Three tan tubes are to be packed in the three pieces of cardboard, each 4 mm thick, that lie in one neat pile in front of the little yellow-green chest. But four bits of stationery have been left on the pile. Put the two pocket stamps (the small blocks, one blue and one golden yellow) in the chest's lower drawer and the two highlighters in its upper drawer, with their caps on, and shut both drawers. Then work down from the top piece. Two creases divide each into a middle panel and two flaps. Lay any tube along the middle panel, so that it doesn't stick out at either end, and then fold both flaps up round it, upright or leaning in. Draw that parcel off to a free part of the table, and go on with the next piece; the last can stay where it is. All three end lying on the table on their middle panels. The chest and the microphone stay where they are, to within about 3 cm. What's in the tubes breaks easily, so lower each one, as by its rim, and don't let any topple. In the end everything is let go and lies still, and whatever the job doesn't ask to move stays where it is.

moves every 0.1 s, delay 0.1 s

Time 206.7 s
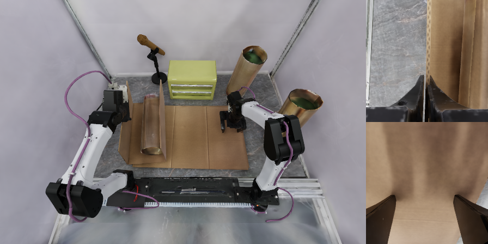C561 R562711354499598517600501499080 L421666353480570569598517511003

R502508496 L460522496490511507498
R502508496 L463521498490511506498
R502508496 L461521498491511506498
R503508496 L461522500491511505498
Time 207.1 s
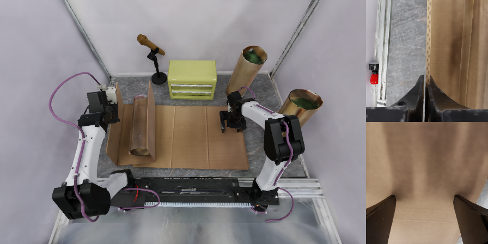C561 R562711354499598517600501499080 L408667352478570568597521511003

R503508496 L466522501492511504498
R502508496 L464522502492511505498
R502508496 L464520503493510506498
R503508496 L471518503493510505498
